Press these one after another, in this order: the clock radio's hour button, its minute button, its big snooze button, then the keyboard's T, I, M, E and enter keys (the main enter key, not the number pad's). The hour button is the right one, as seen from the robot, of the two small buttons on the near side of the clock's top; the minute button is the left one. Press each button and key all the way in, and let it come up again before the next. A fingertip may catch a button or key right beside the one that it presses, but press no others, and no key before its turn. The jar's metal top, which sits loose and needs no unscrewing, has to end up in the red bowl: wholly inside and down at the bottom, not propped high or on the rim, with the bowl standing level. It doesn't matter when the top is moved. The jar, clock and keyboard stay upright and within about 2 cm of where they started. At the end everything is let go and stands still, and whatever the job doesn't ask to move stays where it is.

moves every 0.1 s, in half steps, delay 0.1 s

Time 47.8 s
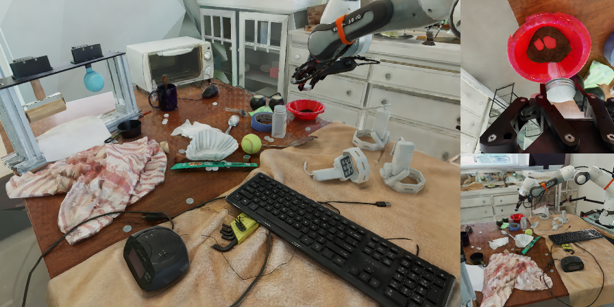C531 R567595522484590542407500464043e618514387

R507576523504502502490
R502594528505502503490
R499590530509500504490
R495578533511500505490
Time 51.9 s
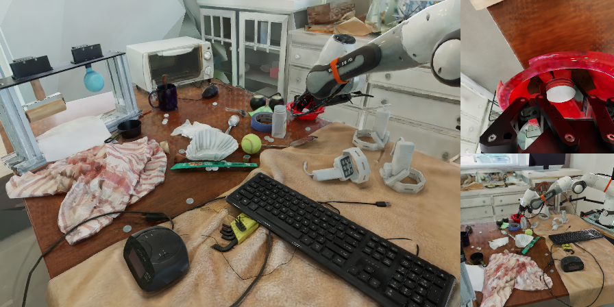C531 R568621525482587545406499465043e618533390

R503500499499500497510
R503498499499500497510
hold
hold
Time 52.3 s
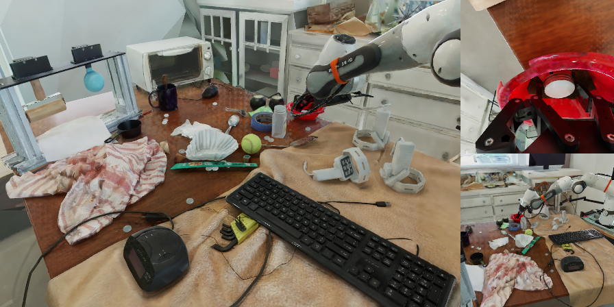C531 R568621525482587545406499465052e618533390

hold
hold
hold
hold
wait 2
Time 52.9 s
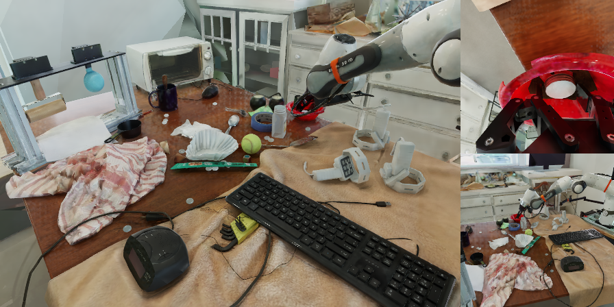C531 R568621525483588545406500465052e618533390

R498486499
R496472498
R497444496
R499422493
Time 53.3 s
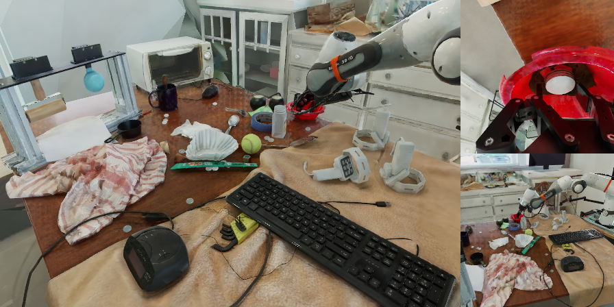C531 R568618526483587546406500465052e618530390

R505394480
R510376469
R515382459496502500536
R517394451496500500536
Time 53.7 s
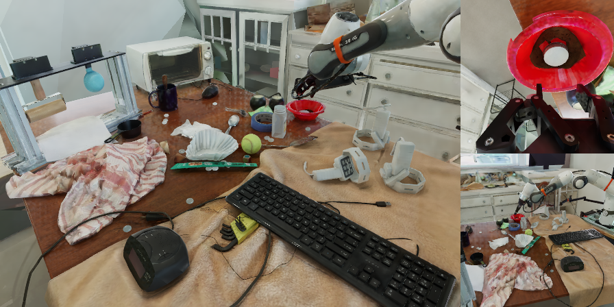C531 R568600526483587547406500465055e619519388

R514436456496500500533
R509474462496500500524
R505500471496500500514
R501512480
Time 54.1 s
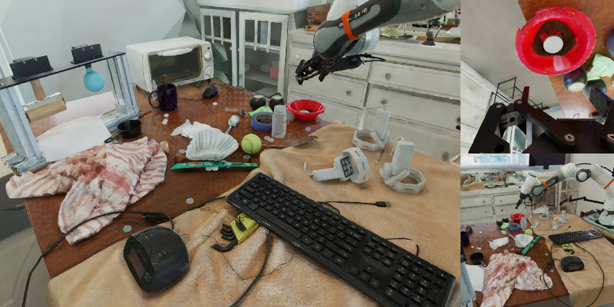C531 R570591522483588545406500465088e620508385

R497510488
R495506493
R494500495
R494496499
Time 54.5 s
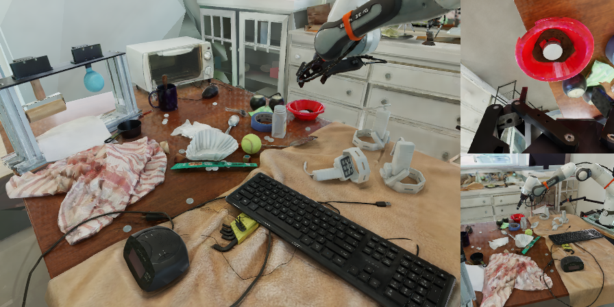C531 R570593520484588544406500465088e620507385

R495494502
R496496503
R498498504
hold
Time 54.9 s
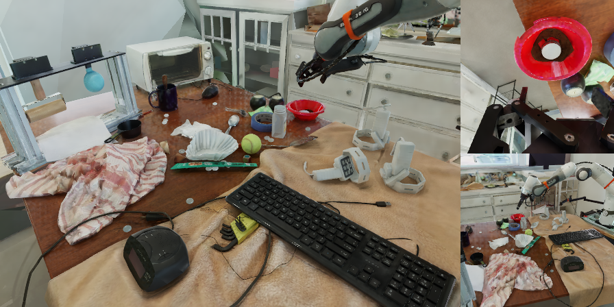C531 R570592520483588544406500465088e620506385

hold
hold
hold
hold
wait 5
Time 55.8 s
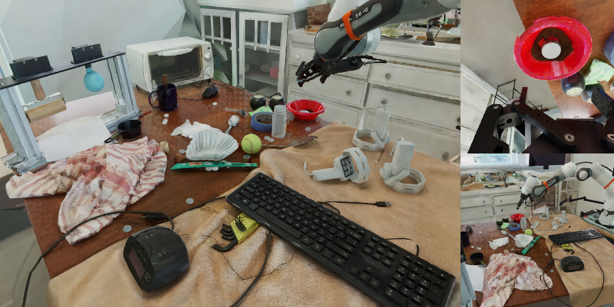C531 R570592520483588545406499465088e620506385

hold
hold
hold
hold
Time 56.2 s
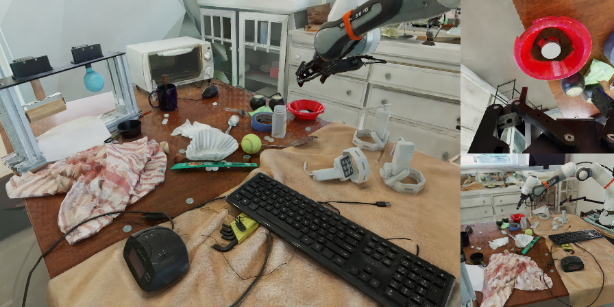C531 R570592520483588545406499465088e620506385

done
